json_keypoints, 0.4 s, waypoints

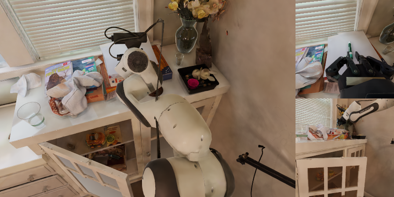R 869 -343 173, 79 -30 -54, -39 -92 -7, 30. Camera 168 -11 754, 55 -34 -76, -53 -85 -1
{"arm": {"points": [774.6, -307.2, 238.3, 878.6, -320.0, 174.8, 859.1, -365.5, 171.4]}}

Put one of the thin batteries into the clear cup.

{"arm": {"points": [703.1, -338.6, 275.9, 790.0, -375.7, 197.9, 755.0, -410.3, 191.2]}}
